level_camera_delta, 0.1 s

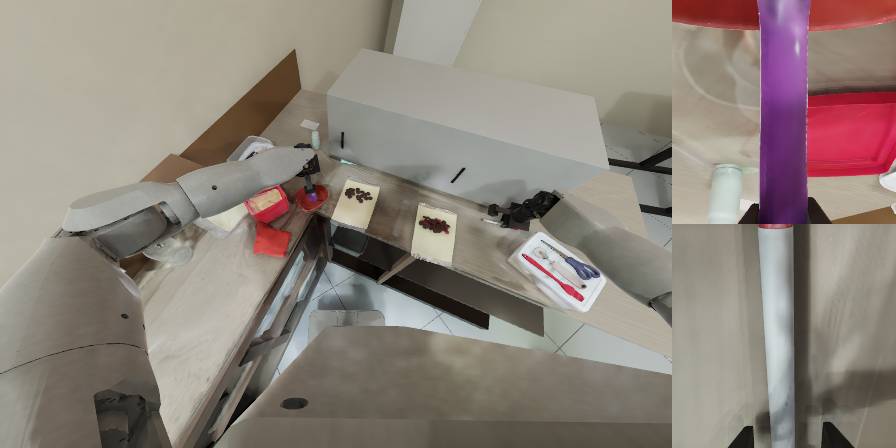R 707 722 346, 14 98 13, 34 -17 92, 26. L -128 611 546, -12 85 52, -98 0 -22, 17. Base. Camera 741, -1 90 43, 100 1 0

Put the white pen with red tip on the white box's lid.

R499501501500499500487 L513506500500514499483 B500500500
